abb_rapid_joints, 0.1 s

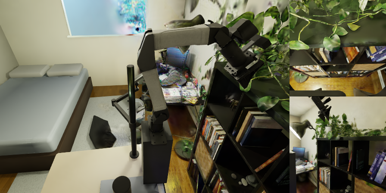R joints -4 74 80 -48 -3 0, 336 -14 519, 75 0 -67, -3 -100 -3, 63. Camera -106 -556 838, 7 83 -56, 100 -9 0
MoveAbsJ [-3.6,73.9,80.1,-47.9,-2.6,-0.3], vmax, fine, tool0;
g_MoveTo 63.0;

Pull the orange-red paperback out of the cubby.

MoveAbsJ [-7.6,73.3,58.4,-20.6,-8.0,-2.6], vmax, fine, tool0;
g_MoveTo 55.9;
